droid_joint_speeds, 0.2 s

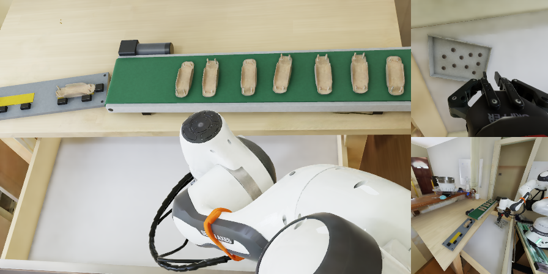R joints -109 47 71 -151 -80 136 53, 346 -135 -110, -2 2 -100, 39 92 2, 27. Camera -48 -193 848, 52 6 -85, -17 -97 -17

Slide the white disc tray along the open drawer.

[0.38, 0.17, -0.52, 0.17, -0.39, 0.13, 0.32, 0.70]
